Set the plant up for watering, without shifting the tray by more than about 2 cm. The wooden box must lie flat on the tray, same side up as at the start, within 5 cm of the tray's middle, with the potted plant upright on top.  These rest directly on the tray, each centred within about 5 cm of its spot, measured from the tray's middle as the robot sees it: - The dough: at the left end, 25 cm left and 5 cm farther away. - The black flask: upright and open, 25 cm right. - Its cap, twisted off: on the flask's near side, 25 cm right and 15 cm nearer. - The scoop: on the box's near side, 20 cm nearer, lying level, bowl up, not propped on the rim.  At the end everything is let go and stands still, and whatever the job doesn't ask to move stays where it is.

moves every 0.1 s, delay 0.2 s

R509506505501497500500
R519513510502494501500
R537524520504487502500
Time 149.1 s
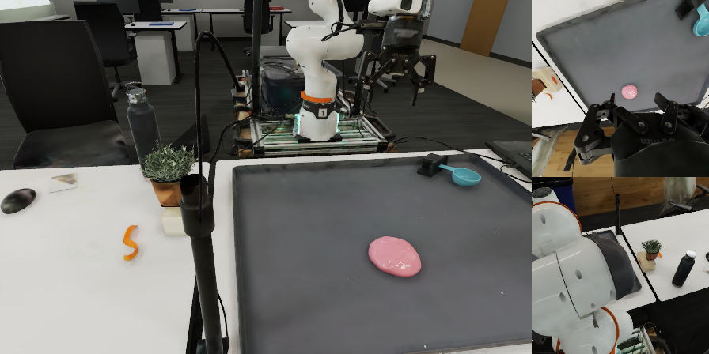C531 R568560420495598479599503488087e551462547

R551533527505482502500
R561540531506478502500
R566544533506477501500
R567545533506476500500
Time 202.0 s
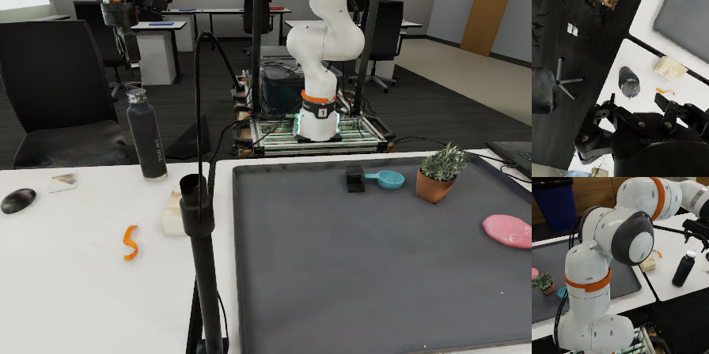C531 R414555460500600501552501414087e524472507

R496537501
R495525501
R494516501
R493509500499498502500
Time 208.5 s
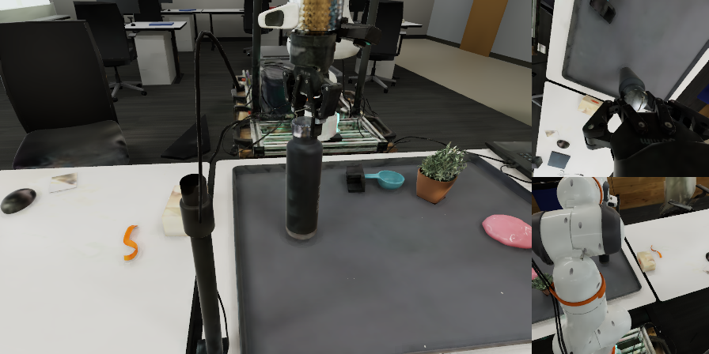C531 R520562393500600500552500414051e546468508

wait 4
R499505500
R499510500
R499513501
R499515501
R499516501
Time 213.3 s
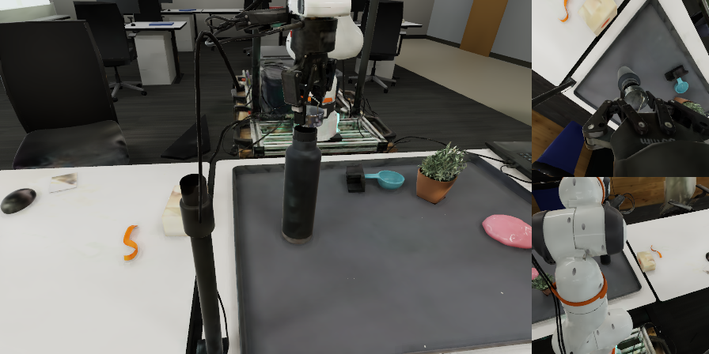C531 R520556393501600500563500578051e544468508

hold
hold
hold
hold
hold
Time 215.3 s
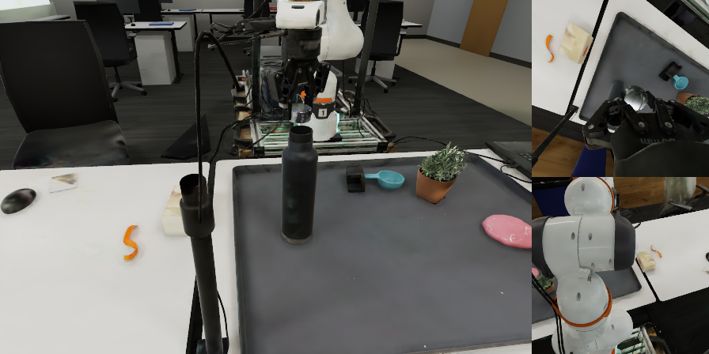C531 R517565413501600502586498551051e542464523

R499591539497538501490
R499590535497537501490
R499583526498530501490
R500576518498524500490
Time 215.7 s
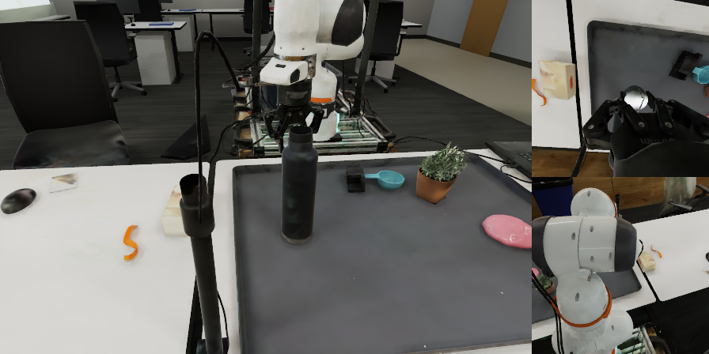C531 R515591425500600502599500517051e542464522

R500569509498517500490
R499565504497513500490
R499550500498509500490
R499537499498505500490
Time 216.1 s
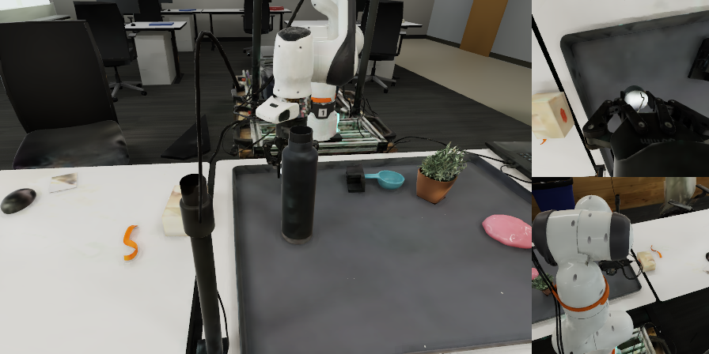C531 R515613432500600502600500496051e542467511

R498524498498503500490
R497514495497502500490
R497507495497501500490
R497504495497501500490
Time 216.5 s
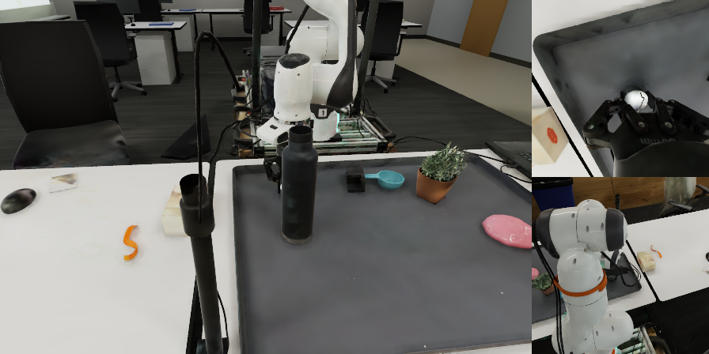C531 R516625433500600502600500491051e542471502

R497502495497501500521
R497502496497501501521
R497502496497501501521
R497502496497501501514
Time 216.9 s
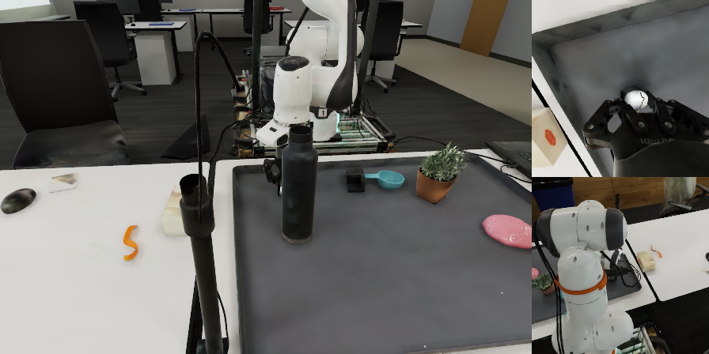C531 R516626432500600502600500491054e542472500

R498502498
hold
hold
hold
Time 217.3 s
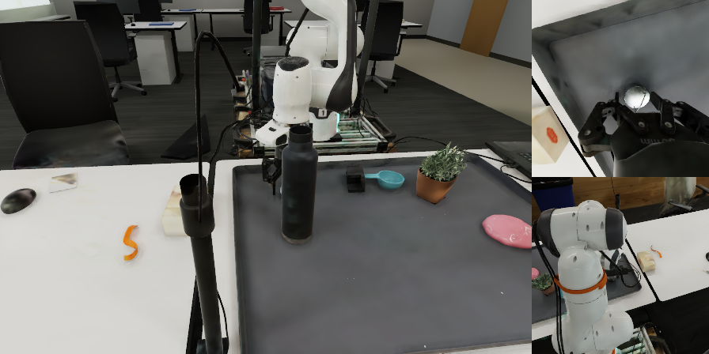C531 R515626431499600500600500490071e542472500

R501499502
R502499502
R502499502
R502499501
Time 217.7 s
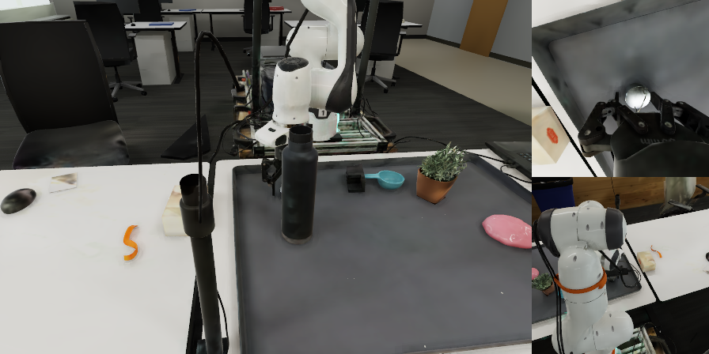C531 R515627431499600499600501490071e542472499

R501498501
R501498500
R501498500
R501498500
R501498500
R501498500
R501498500
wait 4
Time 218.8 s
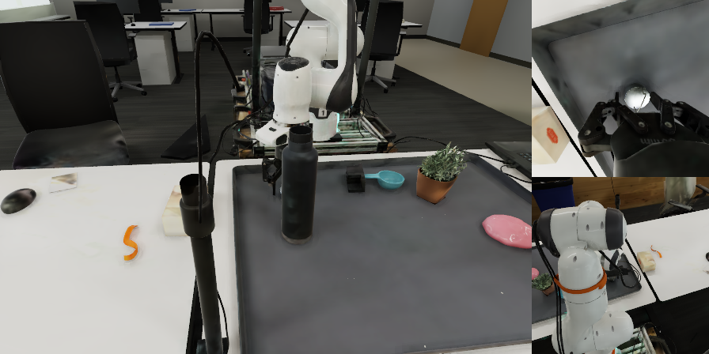C531 R515626431499600499600501490071e542472500

hold
hold
R499486500501501500516
R499473500501501500516
R491460499501505499513
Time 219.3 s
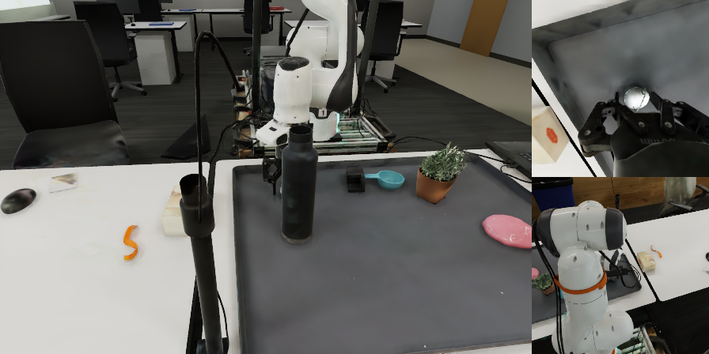C531 R515626431499600499600500490073e542472501

R482451498501510500500
R458459493502522500500
R438469487502533500500
R419482482503541500500
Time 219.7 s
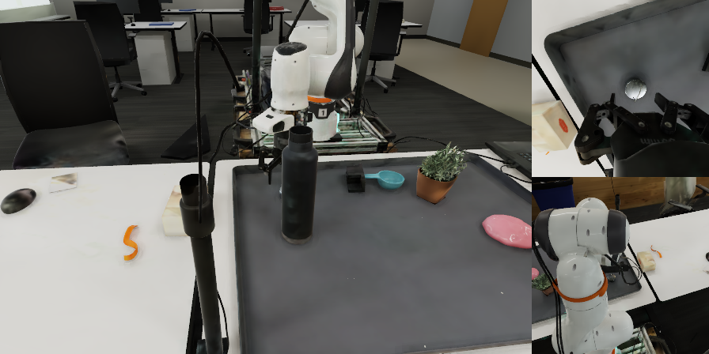C531 R513617430500600497599499485087e541469506

R408491478504546500500
R404497474504549500500
R403502470505550500500
R403505468505550499500
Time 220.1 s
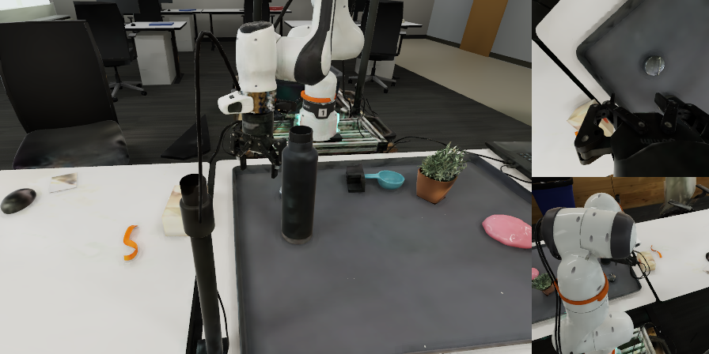C531 R492607426500600495585497448087e538469508

R403506467505550499500
R405506467505549499500
R407507468505547499500
R423508472505539499500
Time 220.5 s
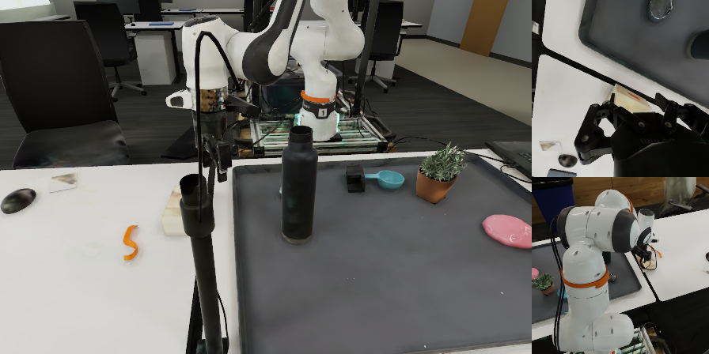C531 R465604419500600496549496413087e532476497

R438510476505531499500
R460511483504519499500
R477511489504511499500
R488511493504506499500
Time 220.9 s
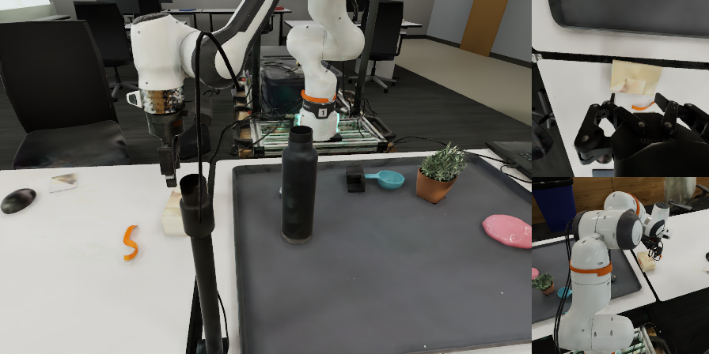C531 R444603412499600497514497401087e526485487

R493509497504504499500
R494508498503503499500
R494507499503503499500
R494506500503502499500
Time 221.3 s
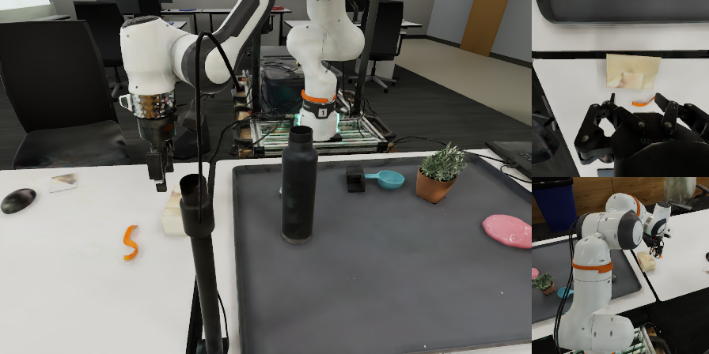C531 R441604410499600498509498400087e524489484

R494505500
R496503500
R498501499
hold
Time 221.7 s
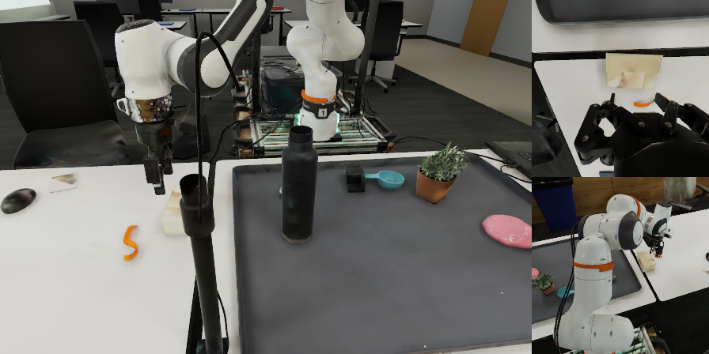C531 R440606410500600500507500400087e523491482

R501498500
R501498501
R502498502
R502499502
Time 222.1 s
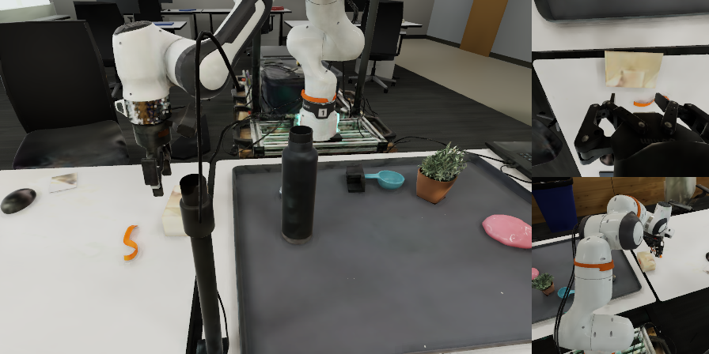C531 R439606409500600500506500400087e522492481

R502499502
R502499502
R502499502
R502499502
R503509503500502500500
R504519505500504500500
R504528505500504500500
R503533501499503501500
R500530496498502502500
R498524494497501502500
R496517493497501502500
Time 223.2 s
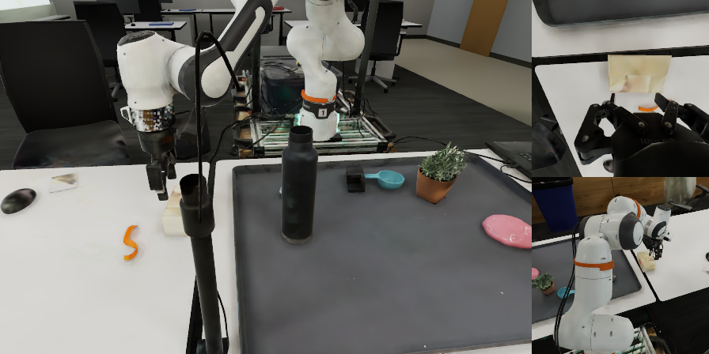C531 R441612412501600503504503400087e522493481

R495513493497501502500
R495511494497501501500
R495512494497501501500
R495513494497501501500
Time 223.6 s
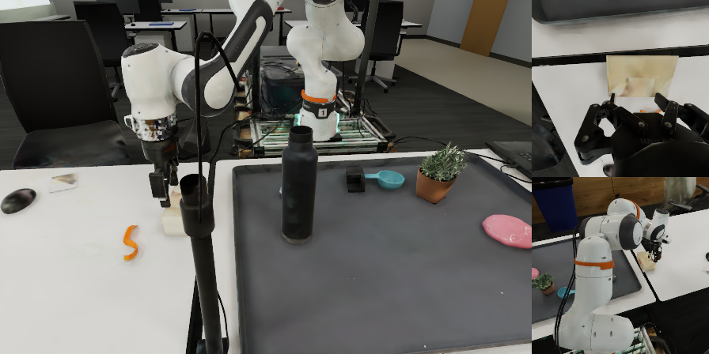C531 R441616412501600503504503400087e522494479

R494514494497500502500
R494513493497500502500
R495511493497500502500
R496510493497500501500
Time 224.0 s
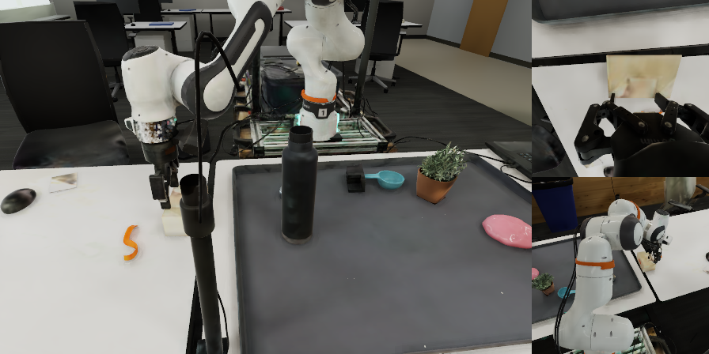C531 R441617413501600503503503400087e521495479

R496510493497500501500
R496510494497500501500
R496510494497500502500
R496509495
R498509497
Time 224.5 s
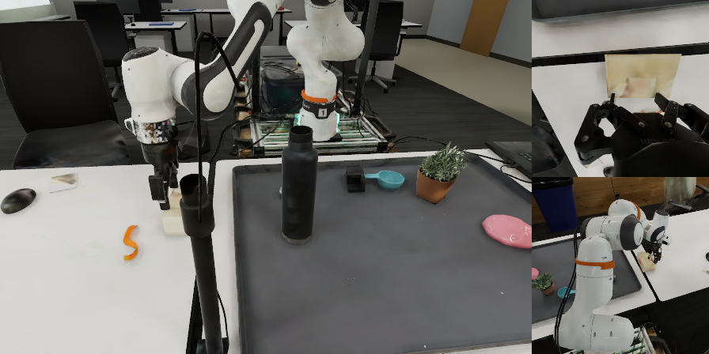C531 R441618412500600502502502400087e521495479

R500508500
R500508500
R500508500
R500508500
R500508500
R500508500
R500508500
R500508500
R500508500
R500508500
R498510500
R496513500
R492513500
R487514500
R483515500
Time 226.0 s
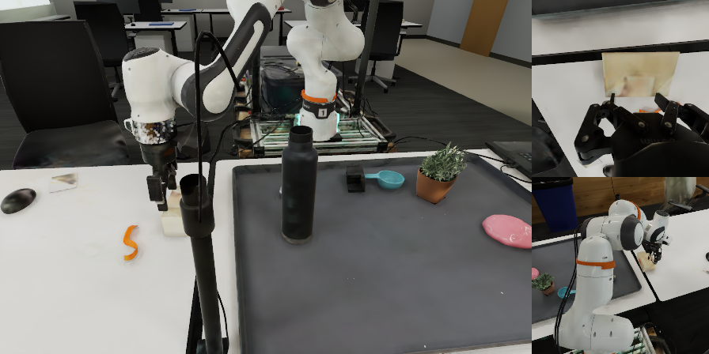C531 R440618411499600500502500400087e521496479

R479517500
R480521500
R482525500
R489527500
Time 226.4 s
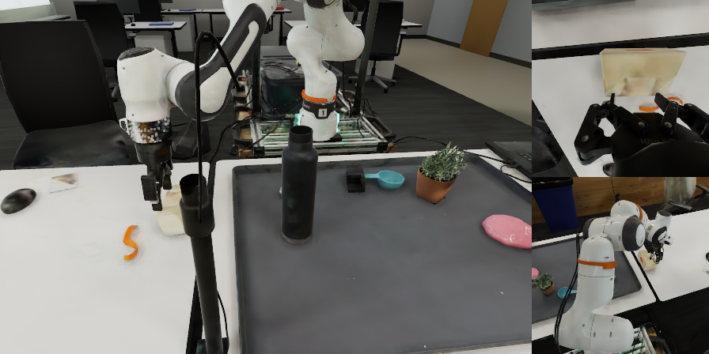C531 R436618411499600499502499400087e519497479

R496529500
R501527499
R499519496
R493506494
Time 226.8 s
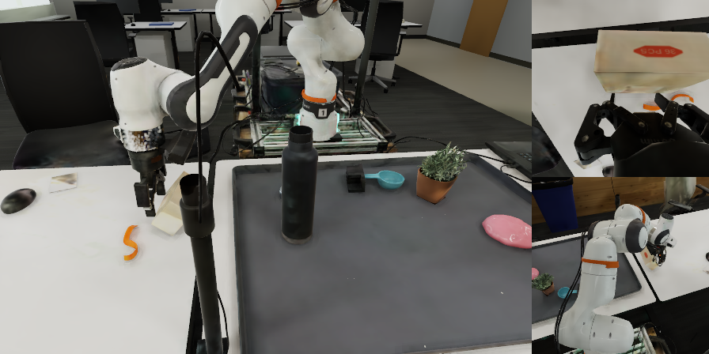C531 R432624412499600500502500400087e516501477

R488497493
R483483493
R480473494
R480463495
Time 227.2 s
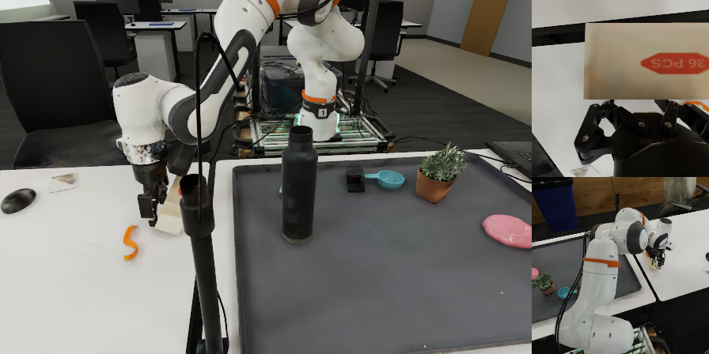C531 R431630412499600501502501400087e514505475

R483457496
R489444499501498498500
R494432501502497498500
R502430503502490498500
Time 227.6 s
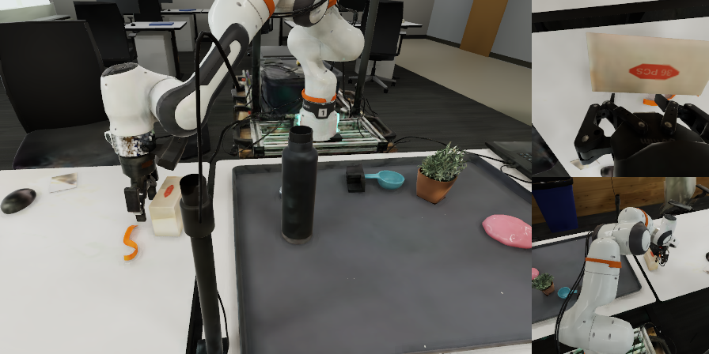C531 R425624410498600498501498400087e513505476

R508433505503484499500
R517450508503469499500
R523466509504457500500
R531479510504445500500
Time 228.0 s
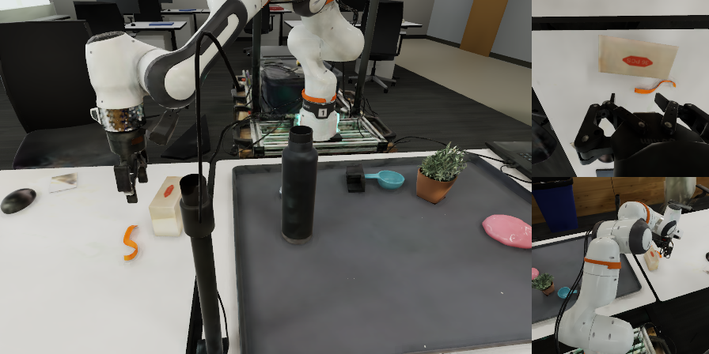C531 R424611408499600497507497400087e513500479

R535486511504438500500
R536486511502433500500
R534485511501431500500
R532484512501433501500
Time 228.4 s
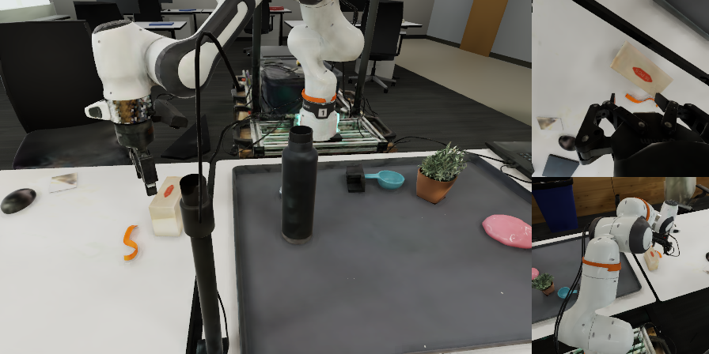C531 R432606407500600499561499420087e515495483

R530483512501436502500
R524483511500448502500
R519484511500459502500
R511485511501475502500
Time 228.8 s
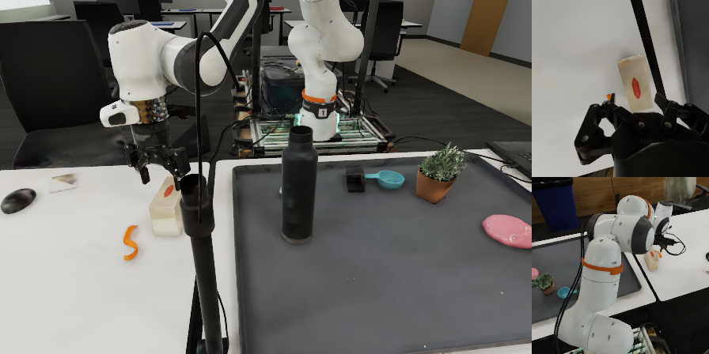C531 R441606407501600499597498474087e516490486

R505486511501486502500
R502487511501492502500
R501488510501495502500
R500488509501497503500
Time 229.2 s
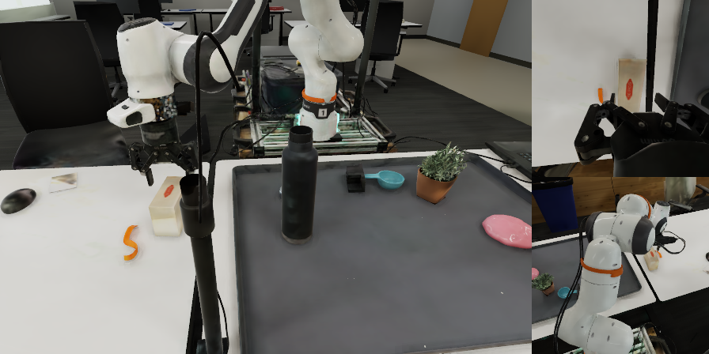C531 R444605408502600499600498499087e516488489

R500487509501497503500
R501488507
R502491505
R502495503
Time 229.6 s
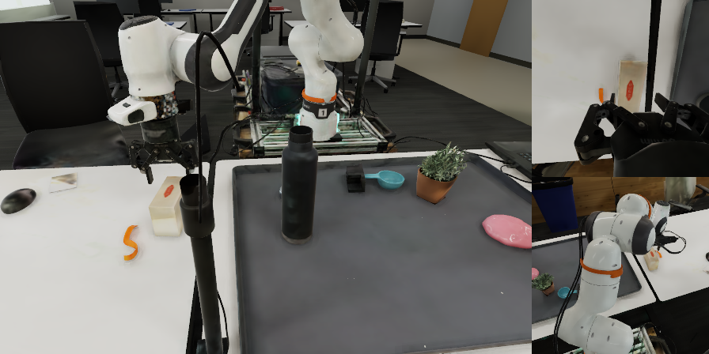C531 R444604409501600499600499502087e517487490

hold
R500503500
R499503499
R498503498
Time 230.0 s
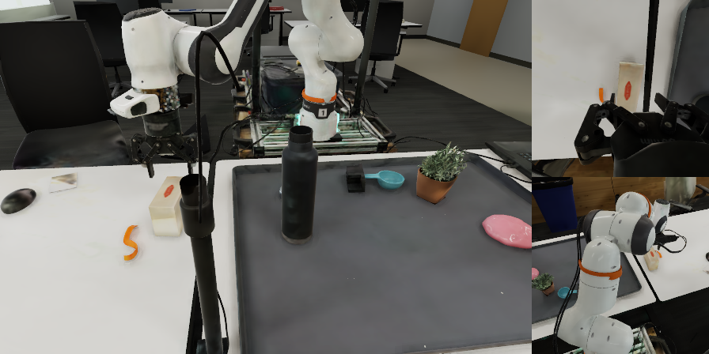C531 R445601410500600499600500503087e518485491

R498502498
R498502498
R498502498
R498502498
R498502498
R498502498
R498501498
R498500498
